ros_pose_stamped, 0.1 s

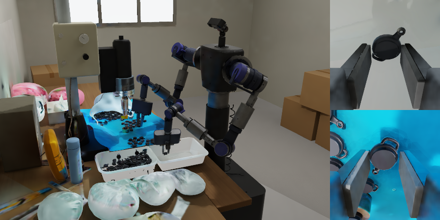R 450 -181 126, 20 13 -97, -57 82 -1, 25. L 363 112 46, -6 -34 -94, 98 -18 0, 26. Camera 935 1678 930, -32 -88 -34, -94 34 0
right_pose: {position: {x: 0.4503, y: -0.1814, z: 0.1259}, orientation: {x: -0.298, y: 0.947, z: 0.031, w: 0.116}}
right_gripper: {position: 0.0250}
left_pose: {position: {x: 0.3630, y: 0.1121, z: 0.0457}, orientation: {x: 0.756, y: 0.631, z: -0.132, w: 0.112}}
left_gripper: {position: 0.0260}

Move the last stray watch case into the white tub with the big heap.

right_pose: {position: {x: 0.4493, y: -0.1822, z: 0.1300}, orientation: {x: -0.299, y: 0.946, z: 0.031, w: 0.118}}
right_gripper: {position: 0.0140}
left_pose: {position: {x: 0.3641, y: 0.1163, z: 0.0562}, orientation: {x: 0.754, y: 0.633, z: -0.132, w: 0.114}}
left_gripper: {position: 0.0138}
